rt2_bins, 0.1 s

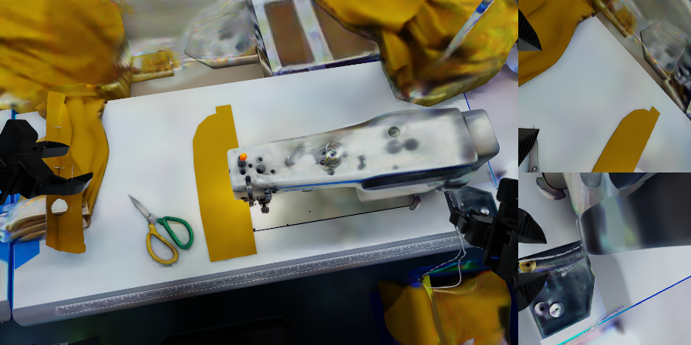R 275 -649 53, 46 -16 -87, -31 -95 0, 31. L 516 190 140, 35 -50 -79, -82 -57 0, 80. Camera 187 -150 955, 29 -5 -96, -17 -99 0

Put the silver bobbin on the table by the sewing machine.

0 128 113 125 127 127 123 170 128 128 128 128 128 128 39
